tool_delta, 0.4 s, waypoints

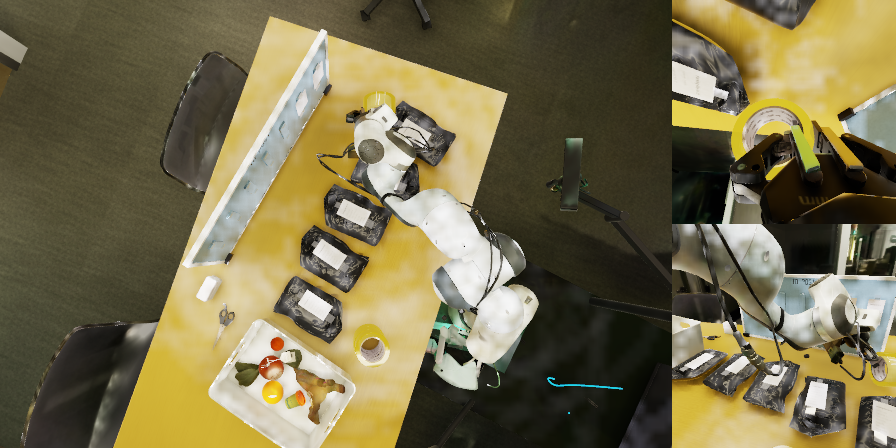R 97 1325 463, 1 80 60, -100 -2 5, 23. Camera 1432, 0 100 7, 100 0 0

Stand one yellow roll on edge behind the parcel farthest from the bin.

R497523547502487499477
